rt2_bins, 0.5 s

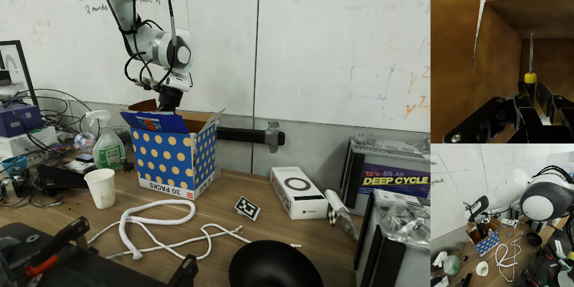R 609 263 197, -27 22 -94, 96 7 -26, 15. Camera -5 -249 451, 84 41 -35, 43 -90 -2

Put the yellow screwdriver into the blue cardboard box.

0 128 128 82 127 128 129 255
